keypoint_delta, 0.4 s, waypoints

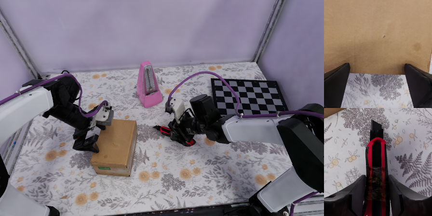R 44 664 429, -69 62 38, 48 0 88, 36. L -214 603 375, 62 79 -2, -5 1 -100, 83. Camera 717, 0 77 64, 100 1 0

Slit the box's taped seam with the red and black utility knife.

R447472450533497564505498498 L498525508487506489493509497
